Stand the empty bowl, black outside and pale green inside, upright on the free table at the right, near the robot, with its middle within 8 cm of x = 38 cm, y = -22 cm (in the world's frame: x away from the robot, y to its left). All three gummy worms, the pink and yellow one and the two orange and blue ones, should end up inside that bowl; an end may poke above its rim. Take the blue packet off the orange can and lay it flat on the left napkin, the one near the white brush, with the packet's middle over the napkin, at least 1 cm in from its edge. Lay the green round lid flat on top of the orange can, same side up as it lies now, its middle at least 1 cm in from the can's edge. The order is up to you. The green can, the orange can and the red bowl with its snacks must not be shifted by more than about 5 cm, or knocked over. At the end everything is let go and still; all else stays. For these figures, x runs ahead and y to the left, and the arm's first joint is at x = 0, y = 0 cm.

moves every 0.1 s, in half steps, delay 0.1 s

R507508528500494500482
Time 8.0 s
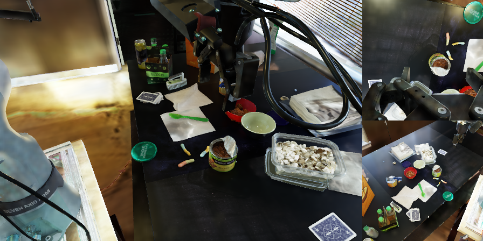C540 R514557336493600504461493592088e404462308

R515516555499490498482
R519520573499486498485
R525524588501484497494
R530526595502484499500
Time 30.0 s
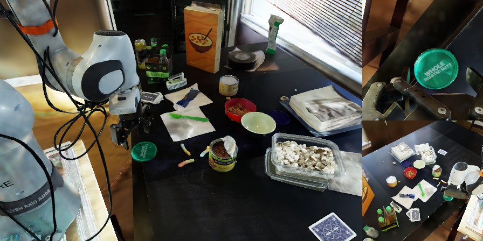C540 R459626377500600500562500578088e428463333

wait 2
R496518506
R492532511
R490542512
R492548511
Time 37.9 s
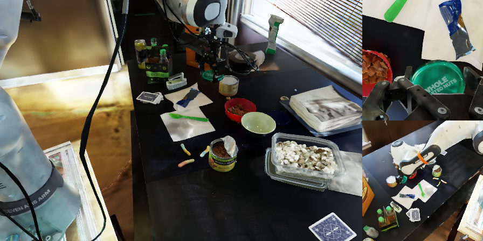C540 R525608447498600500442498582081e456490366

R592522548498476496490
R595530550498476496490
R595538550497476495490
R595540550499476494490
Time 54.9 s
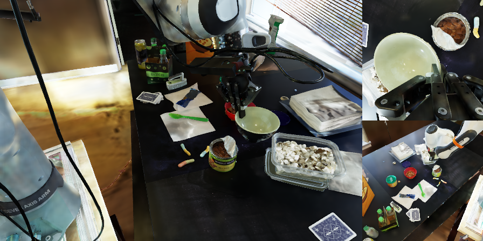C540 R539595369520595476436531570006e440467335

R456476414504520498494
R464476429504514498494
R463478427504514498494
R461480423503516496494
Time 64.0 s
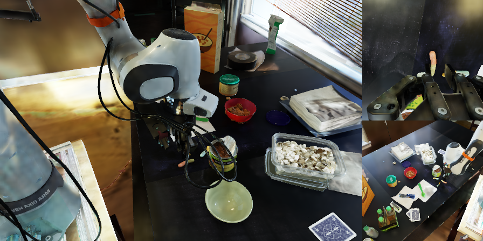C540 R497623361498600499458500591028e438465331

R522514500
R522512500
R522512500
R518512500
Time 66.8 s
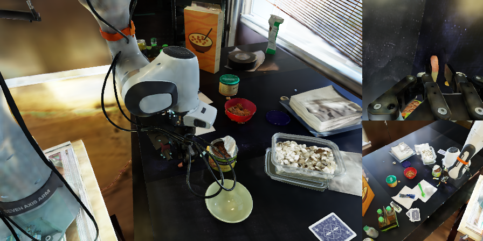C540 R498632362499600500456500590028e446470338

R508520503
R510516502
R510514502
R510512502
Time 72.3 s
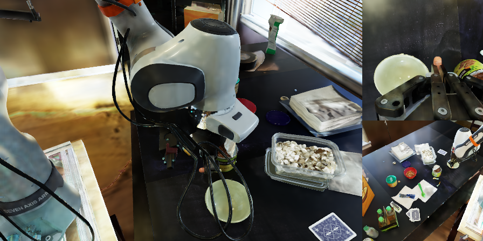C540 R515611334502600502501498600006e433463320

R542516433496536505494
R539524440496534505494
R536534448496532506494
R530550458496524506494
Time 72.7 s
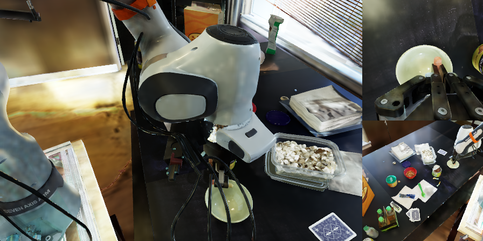C540 R520611325502600502517498599006e436464320

R528562463496516505494
R523570475496508505494
R520570483495504503494
R517566489
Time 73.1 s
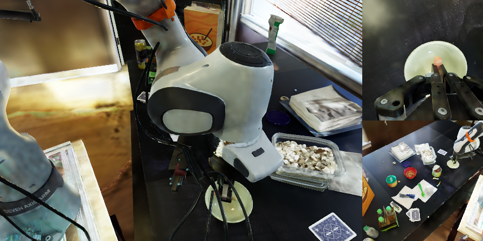C540 R521616321500600502524498597006e442466322

R514558493
R514550493
R514542493
R514540493
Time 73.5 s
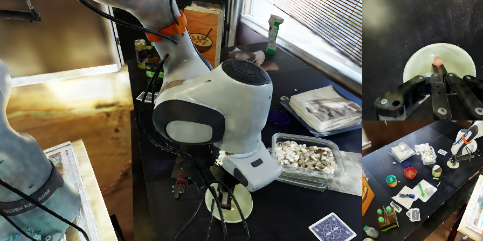C540 R522622321499600501524499597006e448468325

R512538494
R512538494
R512534494
R512528494
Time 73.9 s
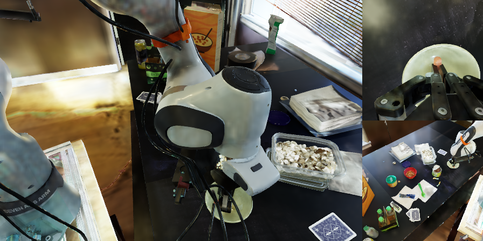C540 R522625321499600501524499597006e451470326

R511522495
R511520495
R511518495
R508516494
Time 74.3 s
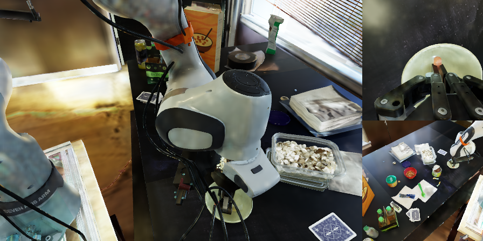C540 R523627321499600501524500597006e453471326

R504514495
R504508498
hold
hold
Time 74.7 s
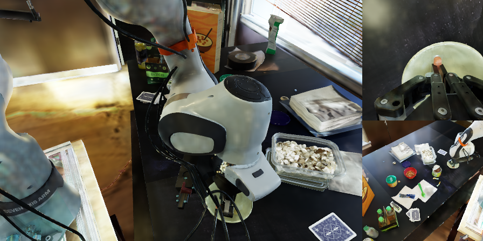C540 R523629320499600500524500597006e455472327

R500496500
R498496501
R498496501
R498496501
R498496501
R498496501
R498496501
R498496501
R498496501500500500522
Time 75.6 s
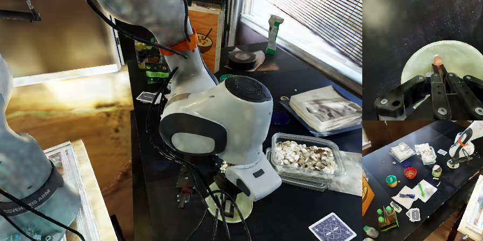C540 R524629320499600500524500597006e455472327

R498496501500500500522
R496460502500500500521
R496424502500500500512
R490410507
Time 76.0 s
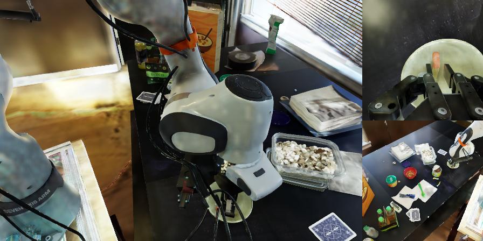C540 R524627320500600500524500597026e454471326

R480408519
R467428532501508502500
R458450541499514503500
R446474561500524504500
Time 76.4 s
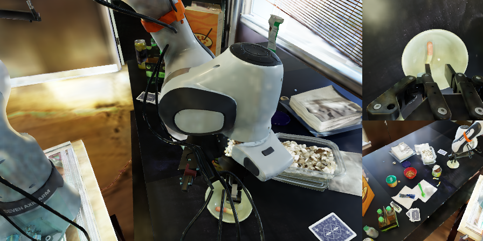C540 R525615322501600500525499597028e444467323

R440488576498530505500
R442498572498530505500
R442500576497532504500
R443502578497534504500
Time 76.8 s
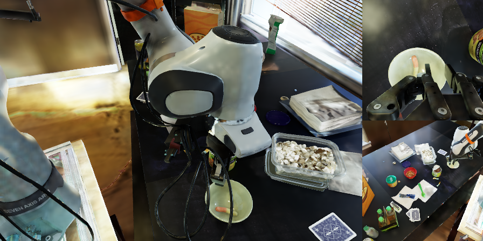C540 R520613332501600501537499593028e438465322

R444502580497534504500
R443502583498536501500
R444502584498536501500
R447502581498536501500
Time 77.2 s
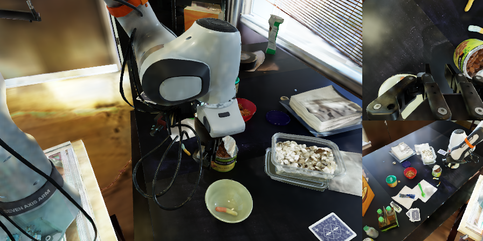C540 R513613345500600501552499585028e436464324

R447502581497536499500
R447502581497538499500
R448502578497536499500
R449508580497538499500
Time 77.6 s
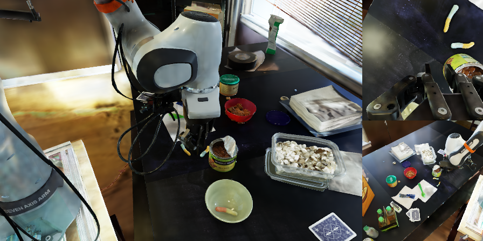C540 R507613358499600501566500575028e434464326

R451514576497536499500
R458518567497532499500
R466530553497528499500
R473540539497526499500
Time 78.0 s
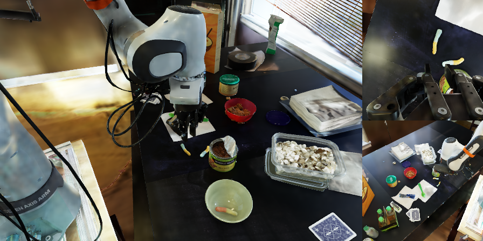C540 R501613370500600501578499563028e433464329

R480544526498522501500
R485548514496518502500
R489546510496516502500
R493542508498514501500
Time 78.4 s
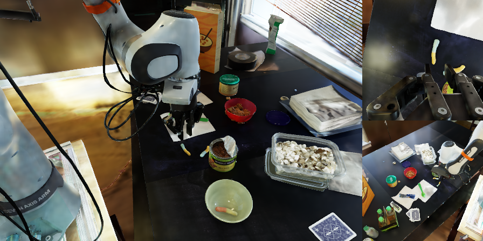C540 R498617373500600501583499556028e435465332

R494538510498512501500
R494536510498512501500
R494536510498512501500
R495536512498512501500
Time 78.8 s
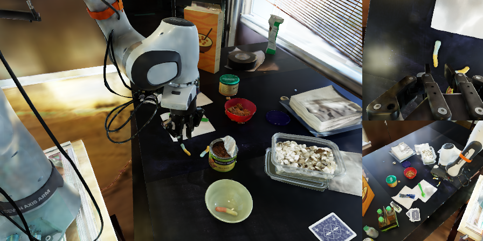C540 R498620373500600501585500552028e437466334

R495532512498510501500
R497526511498508501500
R497520511498506501500
R498516510
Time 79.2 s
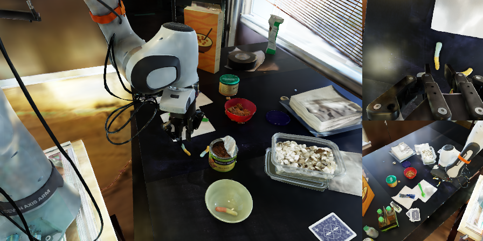C540 R497623374500600501587500549028e439467336

R498514510
R498514510
R498514510
R501512506
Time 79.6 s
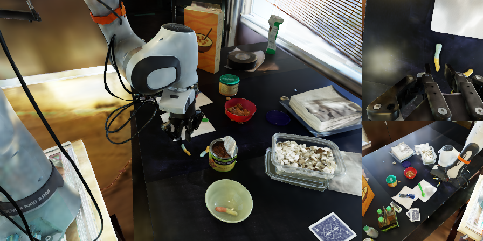C540 R497623374500600501588500548028e440467337

R501508502
R502502499
hold
R501496497
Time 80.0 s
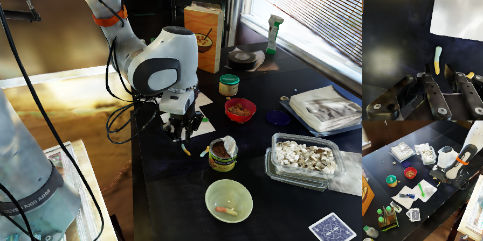C540 R497625375499600500588500548028e441468339

R501496497
R501496497
R501496497
R499496498
R499496498
R499496498
R497496499
R499512503
R501526506
R501532506
R500540504
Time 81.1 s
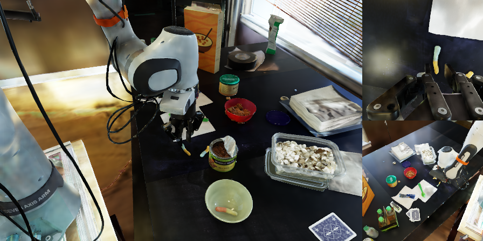C540 R497626375500600501588500547028e441468339

R500542504
R503542505
R504538507498496501500
R504536507
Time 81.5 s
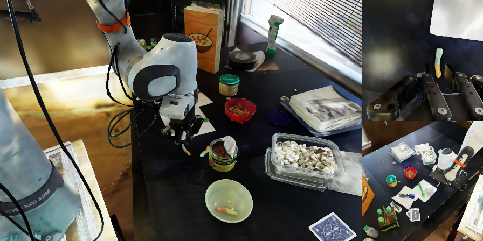C540 R497629375500600500589500546028e444470342

R504532507
R504530507
R503526505
R503524505
